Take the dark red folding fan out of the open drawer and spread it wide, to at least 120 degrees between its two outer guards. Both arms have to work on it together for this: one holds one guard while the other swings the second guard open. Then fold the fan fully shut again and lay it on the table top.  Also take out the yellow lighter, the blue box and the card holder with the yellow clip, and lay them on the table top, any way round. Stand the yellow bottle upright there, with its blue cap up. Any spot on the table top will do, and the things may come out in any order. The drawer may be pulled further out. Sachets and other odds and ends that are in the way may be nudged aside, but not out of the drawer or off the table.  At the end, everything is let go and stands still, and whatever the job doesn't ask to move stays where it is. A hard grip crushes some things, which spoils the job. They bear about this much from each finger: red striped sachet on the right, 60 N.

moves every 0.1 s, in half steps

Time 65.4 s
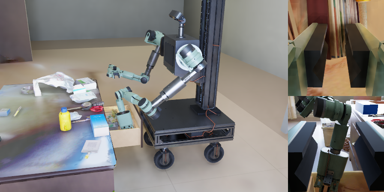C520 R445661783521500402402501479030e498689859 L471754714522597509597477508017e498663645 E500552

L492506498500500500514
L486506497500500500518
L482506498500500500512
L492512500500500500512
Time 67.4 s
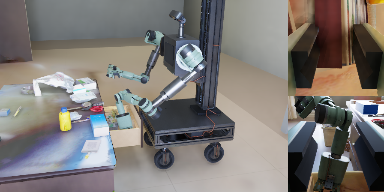C520 R445661783521500402402501479030e497689858 L471758715523597510597477510026e498663646 E500552

L500502500502502500494
L498500500500502500494
L498500500500502502504
hold
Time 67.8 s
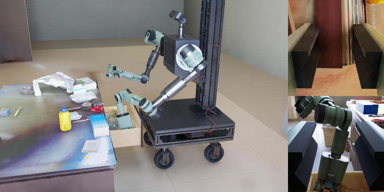C520 R445661783521500402402501479030e497689858 L471758715522597510597477509026e499664646 E500552

hold
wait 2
L498500498
L498498498
L498496500
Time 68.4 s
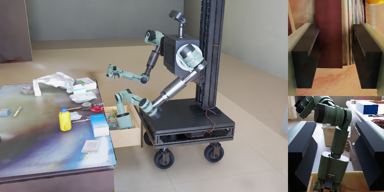C520 R445661783521500402402501479030e497689858 L471758715522597510597477509026e499664646 E500552

L498494500
L494490499
L494488499500504500500
L493486496500504500504
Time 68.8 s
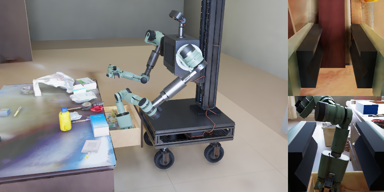C520 R445661783521500402402501479030e497689858 L471757714522597509597477507021e498663646 E500552

L490482498
L488476497500500500504
L486472497
L484466497
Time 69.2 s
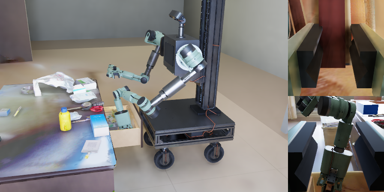C520 R445661783521500402402501479030e497689858 L468752713522597509597477507021e496660645 E500552

L486462499500498500500
L487448501
L487434501
L489428504
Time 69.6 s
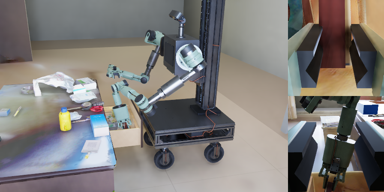C520 R445661783521500402402501479030e497689858 L466740713522597509597477508021e492656644 E500552

L491428504
L490428506
L488426506
L493456503
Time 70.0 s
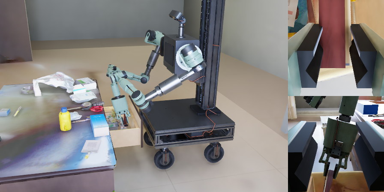C520 R445661783521500402402501479030e497689858 L464725714522597509597477508021e488651643 E500552

L498488500
hold
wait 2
L499488496525494508500
L498476489550490515500
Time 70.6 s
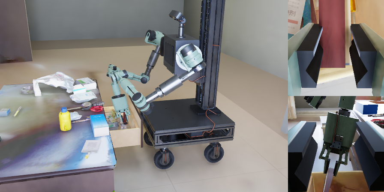C520 R445661784521500402402501479030e498689858 L463722715518596523598480507021e492653634 E500552

R509484459 L500474482556488516500
R517472420 L500474480554488514500
R520466406 L502474480554488514500
R520466406 L502474482556486514500
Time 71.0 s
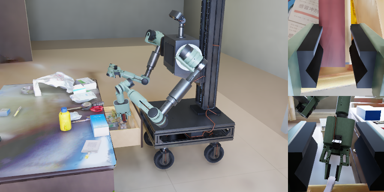C520 R448655768521500402402501479030e499689849 L463715712503579562599490508021e515665609 E500552

R520468406 L502474480556486514500e640554440
R520468406 L504474480554486514500e636552466
R521466406 L504474482554486514500
R521466406 L503472484557488512500
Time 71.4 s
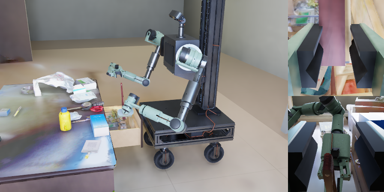C520 R452649747521500402402501479030e500689836 L463708708488545588599499514021e542675602 E500552

R520472408 L502472482557488512500
R520476410e498494473 L501468484557488512500
R518484416e497498487 L501468484557488510500
R518492420 L501466484559488513500e535544585
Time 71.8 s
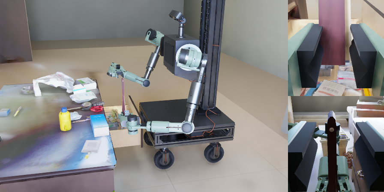C520 R457644728521500402402500479030e500687829 L463701704477503597597503523021e556684612 E500552

R519494422 L500480492533492507500e517526555
R518494426e495496485 L500494502508498500500
R513496452e486500509
R507500477
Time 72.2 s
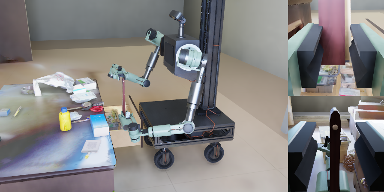C520 R460644715522500402402500478030e500687825 L463700704475493597597502525021e558687618 E500552

R502500490
Re494500507
Re494500509
hold
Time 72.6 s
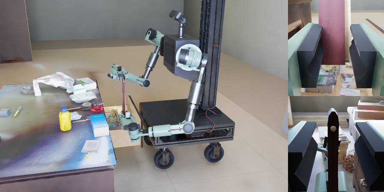C520 R460644714521500402402500479030e499687826 L463700704475493597597502525021e558687618 E500552

hold
hold
R503500486500500500496
R508502473
R510502472e490500508
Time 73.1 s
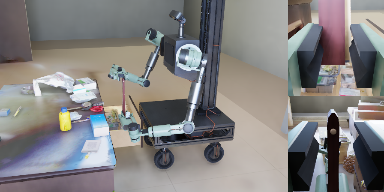C520 R461644711521500402402501479027e499686825 L463700704475493597597502525021e558687618 E500552

R510502472e484502517
R507502479
R503500484
R502500492
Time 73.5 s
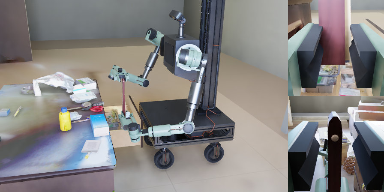C520 R462644707521500402402500479027e498686826 L463700704475493597597502525021e558687618 E500552

Re489500512
R500500500500500500473e491502514
R500500500500500500473
R500500500500500500485
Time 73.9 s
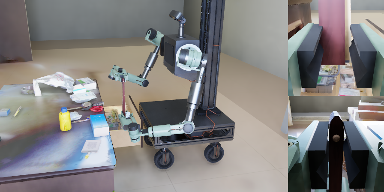C520 R462644706521500402402500479011e496686827 L463700704475493597597501525021e558687618 E500552

R500500500500500500490
R500500500500500500490
R500500500500500500490
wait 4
L500500500500500500514
L500500500500500500514
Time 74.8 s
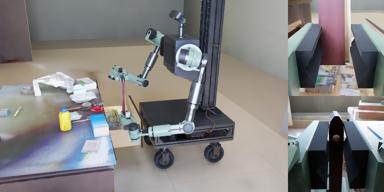C520 R462644706521500402402500479011e496686827 L463700704475493597597502525026e559686617 E500552

L505488477500500498512
L510476453
L511456449
L512442454498500500500
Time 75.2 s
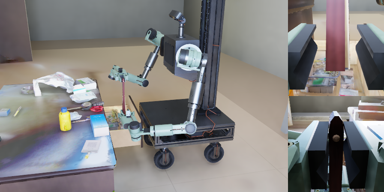C520 R462644706521500402402500479011e496686827 L465693695475493597597501525032e561684612 E500552

L506422471496502499500
L503406486
L504402491496500499500e503488476
L504404493494502499500e495486476
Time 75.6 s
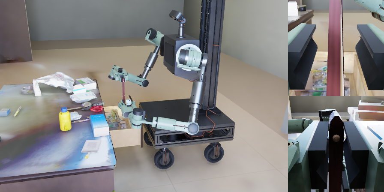C520 R462644706521500402402500479011e496686827 L466673692477496597597499523032e562680604 E500552

L502402492
L500400490496500499500
L501402494494502499500
L501402496494502501500
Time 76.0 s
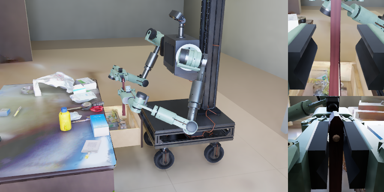C520 R462644706521500402402500479011e496686827 L466651690478499597597499522032e558675596 E500552

L496434520e466492497
L491466541e467510521
L492486535
L495496521
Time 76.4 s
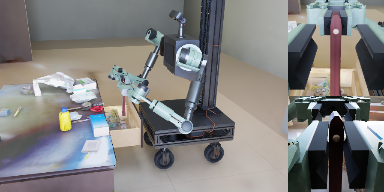C520 R462644706521500402402500479011e496686827 L465644696478501597597500522032e552674596 E500552

L497498512
L498500502
hold
hold
L496502518500500500494
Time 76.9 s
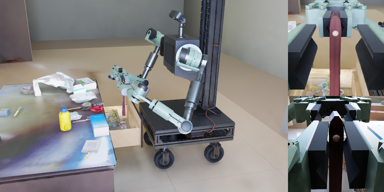C520 R462644706521500402402500479011e496686827 L464644698478501597597500522032e551675597 E500552

L490506535500500500494
L491506531500500500495
L495500523
L497500512
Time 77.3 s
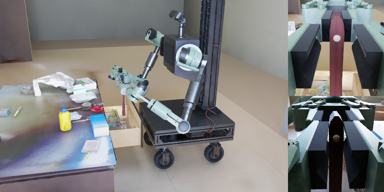C520 R462644706521500402402500479011e496686827 L463645703478501597597500522026e549676599 E500552

hold
L500500500500500498474
L500500500500500498474
L500500500500500500486
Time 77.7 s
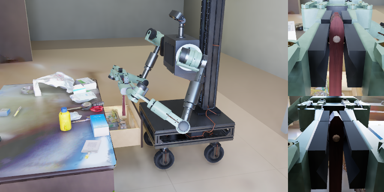C520 R462644706521500402402500479011e496686827 L463645703478501597597499522011e549676600 E500552

L500500500500500500490
L500500500500500500490
L500500500500500500490
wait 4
R500500500504500480490
R500500500509500461490
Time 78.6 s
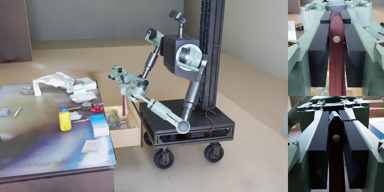C520 R462644706521500402403507479011e496686827 L463645703478501597597499523011e549676600 E500552

R502500500513500443490
R502498500516500430490e492500508
R500500500516500426490e487500513
R500502500516498426490
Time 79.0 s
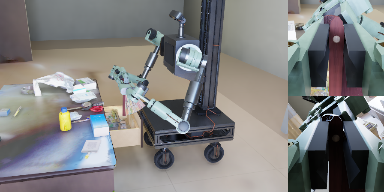C520 R462645706521500402424563484011e496687828 L463645703478501597597499522011e549676600 E500552

R500500500516498426490
R500500500517500424490
R500500498517500424490e494500507
R502498498517500424490e489500512
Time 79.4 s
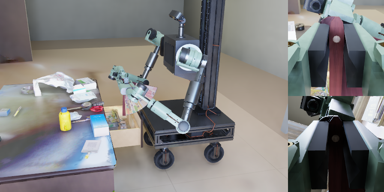C520 R462645706521500402475597494011e497686826 L463645703478501597597499522011e549676600 E500552

R500500500518500426490
R500500500516498426490
R502500500516498426490
R502500500516500428490e494502509
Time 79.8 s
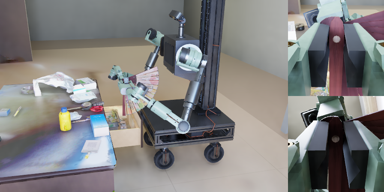C520 R462645706521500402534594507011e498686825 L463645703477500597597499523011e549676600 E500552

R500500500514500438490e490502518
R500500502513500443490
R500498500510500455490
R500500498507500467490
